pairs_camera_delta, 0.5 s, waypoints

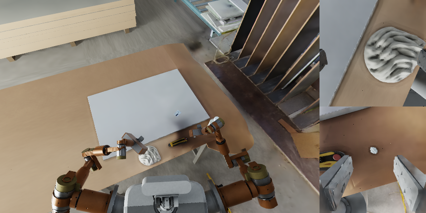R 276 194 1294, -5 22 97, 99 -12 8, 36. L -124 255 1205, 28 23 93, 74 56 -37, 84. Camera 1307, 0 -55 -83

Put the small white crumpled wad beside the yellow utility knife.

done
